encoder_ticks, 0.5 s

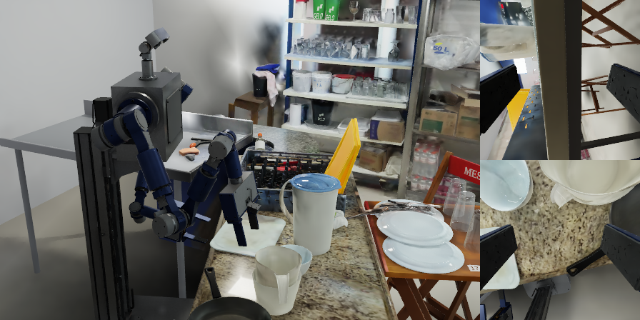R joints -64 69 113 -121 23 142 8, 404 -429 191, 20 3 -98, -30 -95 -9, 86. L joints -52 -112 147 -44 147 73 -35, 200 -38 -15, 96 -21 -17, -16 4 -99, 86. Camera 521 -1774 918, -10 93 -34, 99 11 0
1319,2837,3338,669,2311,3662,2142,86,1456,770,3717,1551,3721,2880,1652,86

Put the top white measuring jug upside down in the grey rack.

1389,2741,3389,945,2328,3624,2450,86,1443,759,3711,1594,3734,2909,1627,86
